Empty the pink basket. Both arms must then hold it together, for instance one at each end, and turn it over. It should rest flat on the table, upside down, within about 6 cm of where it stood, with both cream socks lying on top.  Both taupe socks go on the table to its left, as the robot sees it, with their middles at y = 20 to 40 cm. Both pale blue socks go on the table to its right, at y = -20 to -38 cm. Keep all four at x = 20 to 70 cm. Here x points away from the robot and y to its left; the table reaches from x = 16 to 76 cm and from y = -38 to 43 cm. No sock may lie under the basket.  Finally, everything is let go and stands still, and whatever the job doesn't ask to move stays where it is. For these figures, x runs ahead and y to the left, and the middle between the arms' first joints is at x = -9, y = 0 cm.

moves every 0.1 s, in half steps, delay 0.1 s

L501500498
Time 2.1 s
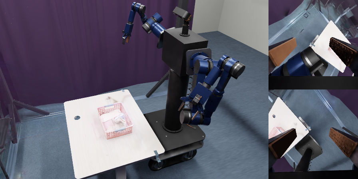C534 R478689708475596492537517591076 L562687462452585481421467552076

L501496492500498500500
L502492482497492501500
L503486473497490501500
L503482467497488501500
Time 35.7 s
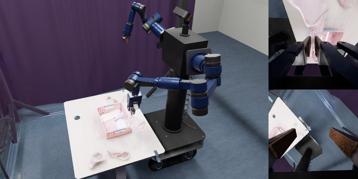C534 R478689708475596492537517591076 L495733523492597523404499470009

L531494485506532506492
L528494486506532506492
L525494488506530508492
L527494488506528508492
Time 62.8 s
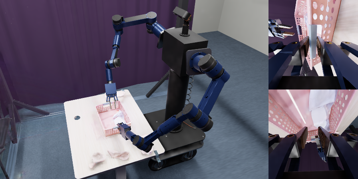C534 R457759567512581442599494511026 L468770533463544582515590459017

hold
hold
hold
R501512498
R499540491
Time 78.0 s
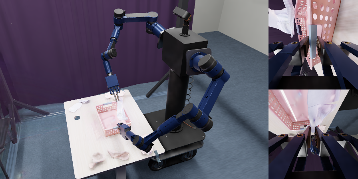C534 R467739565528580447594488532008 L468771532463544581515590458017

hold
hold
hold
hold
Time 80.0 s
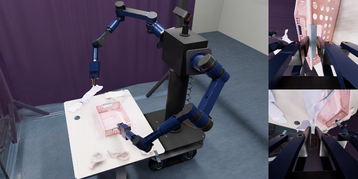C534 R418733608497575434588471462008 L468771532463544581515590458017

hold
hold
hold
hold
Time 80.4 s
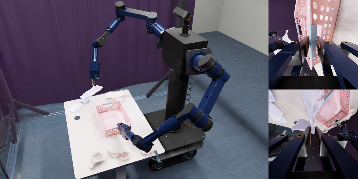C534 R418733608497575434588471462008 L468771532463544581515590458017

R498520499
R495568496
R498624493
R504652499
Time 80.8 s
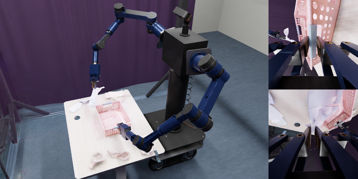C534 R417743607497574433588471463008 L468771532463544581515590458017

R511646504
R513600506
R508540503
R504510501
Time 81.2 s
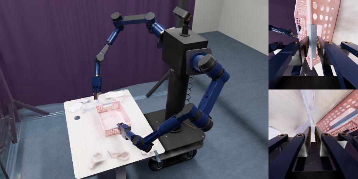C534 R419768608498575434588470463008 L468771532463544581515590458017

hold
hold
hold
hold
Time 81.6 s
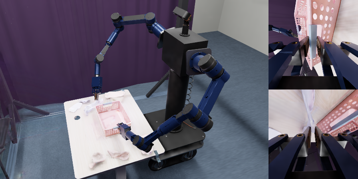C534 R419769608498575434588470463008 L468771532463544581515590458017

R495504502
R483516513503500499492
R469530523
R461538527503502499492
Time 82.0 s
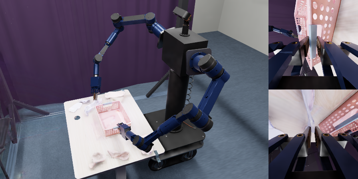C534 R416770609497575434588470463008 L468771532463544581515590458017

R460542530
R462536529
R460530530499500502492
R477522517
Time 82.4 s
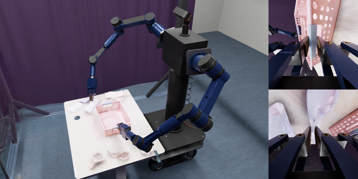C534 R407778616497576435588471462008 L468771532463544581515590458017

R484512509498500499492
R495506502
hold
hold
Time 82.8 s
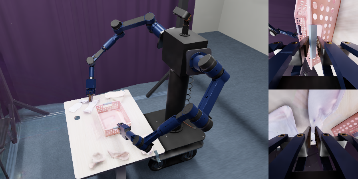C534 R404780618498575434588470463008 L468771532463544581515590458017

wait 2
R500498500500500500523
R500496500499500502523
R500492500500500500518
R500486500
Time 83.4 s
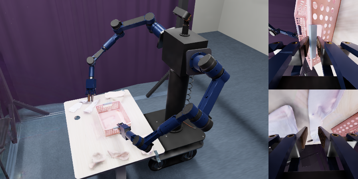C534 R404780618497575434588470463028 L468771532463544581515590458017

R498478499
R500474500
R499484502
R497494501
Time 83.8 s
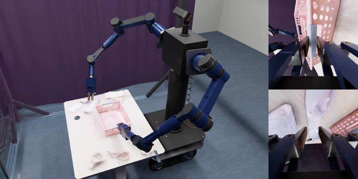C534 R405777618498575434588470463029 L468771532463544581515590458017

hold
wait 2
R508488494498504495500
R531458485492510480500
R555426477487516466500
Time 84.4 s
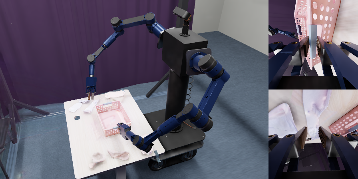C534 R406774617499574433585465461029 L468771532463544581515590458017

R565410476487518459500
R565416483490514463500
R543442492493510477500
R515478499498504493500
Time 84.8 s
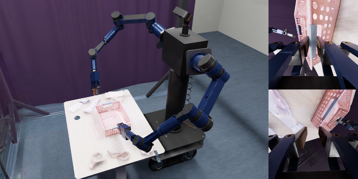C534 R420757613511567426567440456029 L468771532463544581515590458017

hold
hold
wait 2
R515510495497502490500
R546532482493510466500
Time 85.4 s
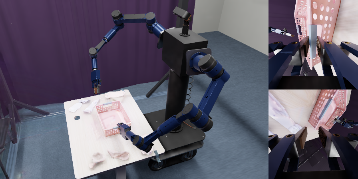C534 R422755612512565425565438456029 L468771532463544581515590458017

R578550470487520445500
R588550461484524437500
R574538464484522443500
R546522476489514464500
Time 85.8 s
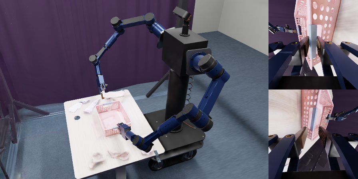C534 R437763605524549416529414457029 L468771532463544581515590458017

R518510491496506486500
R503504499
hold
hold
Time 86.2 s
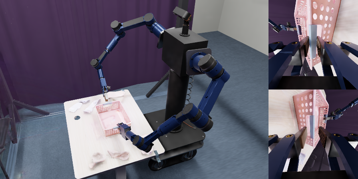C534 R442766603525544414517410459029 L468771532463544581515590458017

hold
R505510480
R512526443
R515528433
R512512464
R505502493
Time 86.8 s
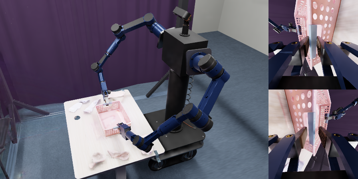C534 R444770594525544414516410459029 L468771532463544581515590458017

hold
hold
hold
R501500498500500500495
R500500500500500500495
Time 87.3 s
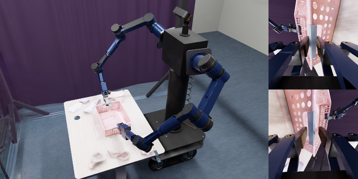C534 R443770593525544414516410459028 L468771532463544581515590458017

R500500500500500500492
R500500500500500500492
R500500500500500500492
R500500500500500500492
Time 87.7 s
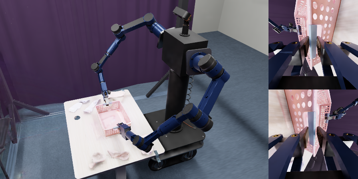C534 R443770594525544414516410459018 L468771532463544581515590458017

R500500500500500500492
R500500500500500500495
R500500500500500500495
R500500500500500500506
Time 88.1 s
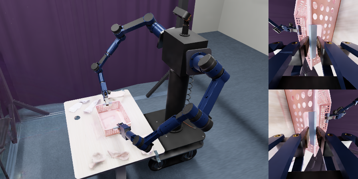C534 R443770594525544414516410459016 L468771532463544581515590458017

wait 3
R500494500 L500494500
R500488500 L501490498
R498482499500502494500 L501482498502496494500
R500476500502506488500 L500476500506492487500
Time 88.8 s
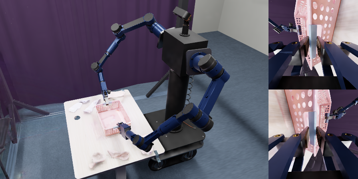C534 R443769594525544414515410458017 L468769532463544581516590459017

R499474502507510481500 L501474498508490482500
R499472502507512475500 L501474498510486476500
R503474499507514475500 L501472498513486475500
R504474499505514472500 L501472498515486476500
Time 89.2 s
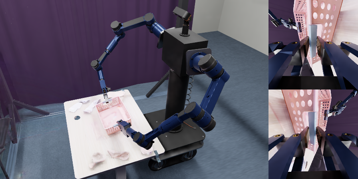C534 R443763594525544414496411454017 L469763532462544581533588467017

R504474501504514470500 L501476496516484474500
R504478499504516470500 L505478498516484472500
R504480499504516470500 L505480498517486474500
R506484500505514468500 L505482498517486474500
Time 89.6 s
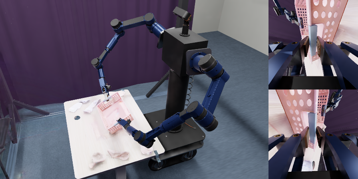C534 R444758593524541412470417453016 L469758532461542582554582483017

R506488500505514468500 L505488498516486472500
R507488498504514470500 L505490498518486472500
R509492499505514468500 L505494498518486472500
R508496501505514468500 L507496498516488472500
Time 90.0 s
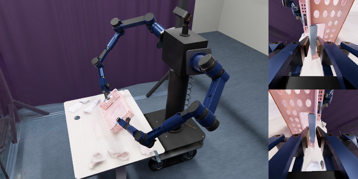C534 R445755593524538411445429455016 L470755532461539583571570501016

R509498499505514468500 L507498498516488472500
R509500499505512468500 L505500498518488472500
R509502499505512468500 L505502498518488472500
R509504499505514468500 L507504498516488472500
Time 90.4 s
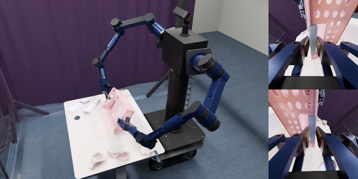C534 R447754593524535410425448459015 L472754531461536585584552517016

R509506499507514468500 L507506498514488471500
R508506501509512469500 L507508498515488469500
R509504499509512469506 L505506498515488469500
R507504498507512468500 L505504498512488470500
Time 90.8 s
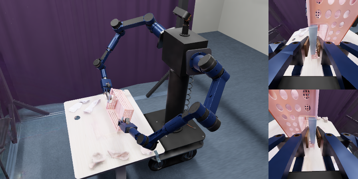C534 R449755592524534409411471466014 L473755531461535585591528530015

R506502500507512468500 L505504498512490470500
R504502499509512467500 L505504498514490471500
R506504500509512467500 L506502502515488469500
R506504500509514469500 L504504499513488469500
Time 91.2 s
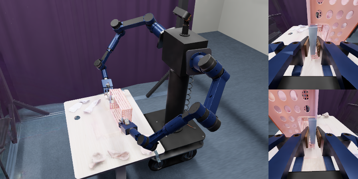C534 R451756592524534409404497474015 L474756531462535586592503540015

R504504499509512469500 L503506499512488470500
R503506499507512467500 L503508499514488471500
R503510499509512467500 L503508499513488469500
R502510501511512470500 L500510500511488468500
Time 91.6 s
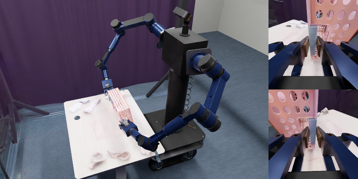C534 R452757592524534409404523484016 L475757530462535586585477548016

R500510500511512470500 L500510500511486468500
R500512500511512468506 L500512500509486467500
R500514500512512470500 L501514498509488469500
R500516500512514470500 L500516500511488468500
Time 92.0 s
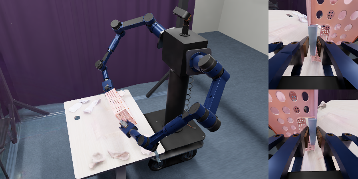C534 R452759592524536410412547496017 L475760530462538584571453553017

R500518500512514470500 L500520500511486468500
R501520498512512470500 L500522500509486467500
R503522499512514470500 L502524501507486467500
R500524500512514472500 L499524502507484468500
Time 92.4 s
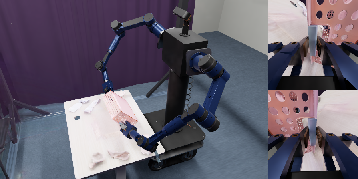C534 R452763592523540411426567511018 L475764530463540584551433555018

R502526501516514474500 L502524501506486470500
R502526501517512476500 L502524501504486470506
R500514500509508486506 L500516500500492481500
R498514499511508487500 L500512500500492483500
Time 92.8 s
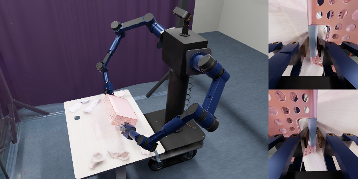C534 R452769592522545414442578526019 L475769531464546581529423557019

R503516499515510482500 L500516500500488477500
R500514500511510487500 L500514500500490481500
R500512500511508487500 L500512500501490484500
R500514500511508487500 L500514500500490483500
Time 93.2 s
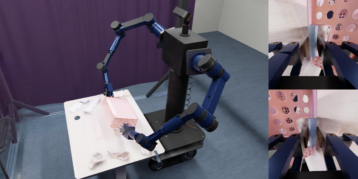C534 R452773592521551416454581537019 L475773530465551578512420558019

R501512498508508488500 L500512500499492485500
R502510501508508488500 L500510500501492485500
R500510500508508490500 L500510500502492488500
R501508498505506491500 L500508500501494490500
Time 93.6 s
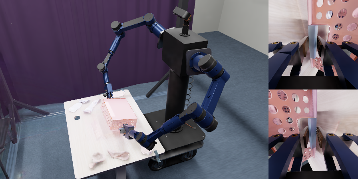C534 R451776593521555419464581546019 L475775531466555576499419558019

R500508500503506492500 L500508500501494490500
R499508502503506492500 L498508499503494492500
R500508500505506493500 L500508500503494492500
R500508500505506493500 L500508500501496492500
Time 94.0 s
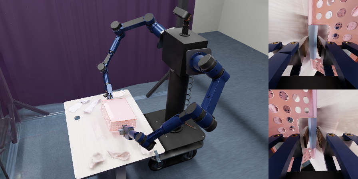C534 R452777592520556419471582549019 L475777530466556575491418557019

R502506501503504492500 L500506500500496494500
hold
R500502500 L502502501501498496500
R500504500501502498500 L500504500
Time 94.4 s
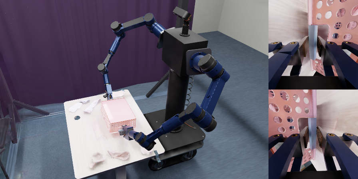C534 R451778592520556420475582551019 L475778530466557575487419557019

R500506500 L500506500501498496500
R500506500501502496500 L500506500
R500504500 L500504500501498496500
R501504498501502496500 L500504500
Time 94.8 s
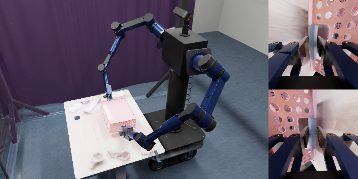C534 R451778592520556420477582552019 L475779530467558575485419556019

R500506500 L500504500501496496500
R500506500501502496500 L500506500
R500506500 L500506500
R500506500501504496500 L499504502501498496500
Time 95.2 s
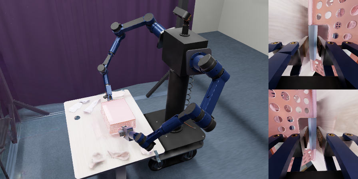C534 R451779592520557420479582553019 L475780530467558574482419555019

hold
hold
hold
hold
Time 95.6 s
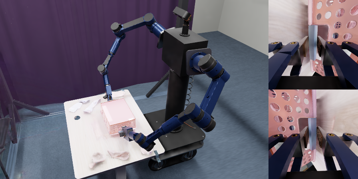C534 R451780592520557420480582554019 L475780530467558574480419555019

hold
R499500502500500500514 L501500496500500500514
R501498504500500500511 L501500496500500500512
R499498510500500500508 L505500491500500500508
R495500515 L506500487
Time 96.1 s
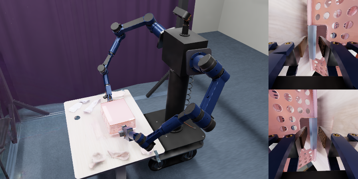C534 R451780593520557420481582554029 L475780530467558575480418554029

R495500515 L507500486
R497500516 L507500486
R497500514 L505500485
R497500508 L503500492
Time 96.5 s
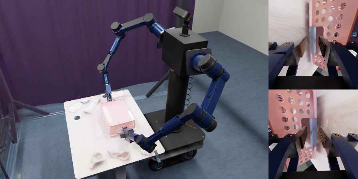C534 R450780596520557420481582554029 L476780527467558574480419554029

R497500508 L503500492
R496500511 L505500491
R496500511 L505502491
R497500509 L503502491
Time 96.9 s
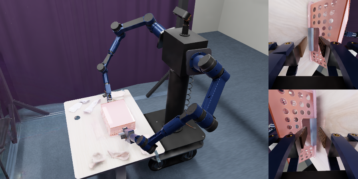C534 R449780598520557420481582554029 L477780525467558574480419554029

R499500508 L503500492
R500500506 L503500492
R499500504 L503500497
R499500504 L503500497
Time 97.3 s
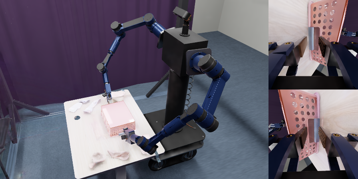C534 R449780599520557420481582554029 L478780524467558575480418554029

R498498506 L502498494
R498498506 L502498494
R498500506 L501500496
R501498504 L501500496
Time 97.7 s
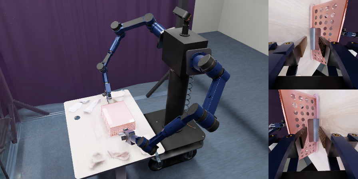C534 R449780600520557420481582554029 L478780522467558574480419554029

R501498504 L501498496
R499498504 L501498496
R498500506 L501500496
R498500506 L503500497
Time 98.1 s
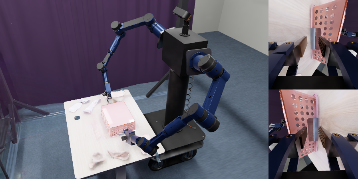C534 R448780601520557420481582554029 L478780521467558574480419554029

R499498504 L503498497
R499498504 L502498494
R501498504 L502500494
R501500504 L501500496
